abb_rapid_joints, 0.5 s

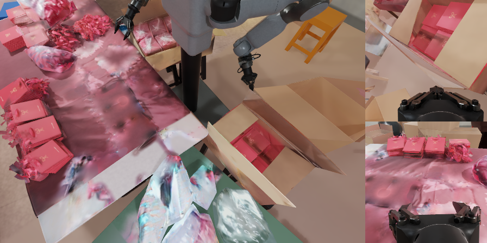R joints 45 -62 -107 138 40 -19 -17, 301 -337 492, 80 20 -56, 24 -97 0, 89. L joints 152 -65 -15 -119 -41 -15 -68, -215 382 318, -2 65 -76, 62 -59 -52, 0. Camera 502 707 1284, -22 -37 -90, -83 55 -2
T_ROB_R: MoveAbsJ [44.7,-62.5,-106.8,137.6,40.5,-18.9,-16.7], vmax, fine, tool0;
T_ROB_R: g_MoveTo 89.4;
T_ROB_L: MoveAbsJ [151.9,-65.2,-15.3,-118.9,-40.5,-14.9,-67.9], vmax, fine, tool0;
T_ROB_L: g_MoveTo 0.0;

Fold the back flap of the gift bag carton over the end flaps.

T_ROB_L: MoveAbsJ [150.4,-61.2,-22.0,-126.2,-48.6,-5.5,-65.6], vmax, fine, tool0;
